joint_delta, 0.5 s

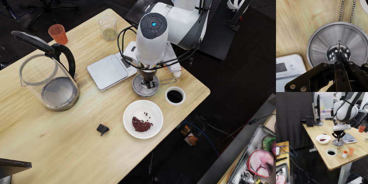R joints 11 28 -7 -128 1 151 47, 518 27 56, -9 -6 -99, 68 72 -11, 4. Camera 866 188 715, -39 -22 -89, -50 87 0

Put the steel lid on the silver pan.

R499516502504502515500496
